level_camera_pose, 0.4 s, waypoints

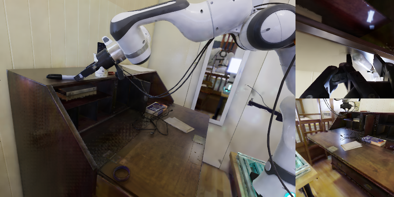R -276 159 617, -75 65 -13, 18 1 -98, 43. Camera 421, 5 32 95, 99 -17 0
R431540404425565487518501402043

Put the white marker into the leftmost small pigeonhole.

R430540405425564487518500402003
